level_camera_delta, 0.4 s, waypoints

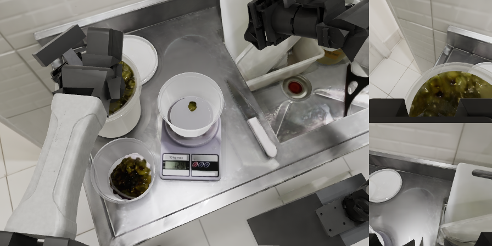R 164 544 450, -48 59 64, 80 0 60, 46. L -229 587 309, -64 63 43, 62 10 78, 20. Camera 764, 0 92 38, 100 0 0

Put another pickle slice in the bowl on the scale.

R500500500500500500499 L499461504512497502500
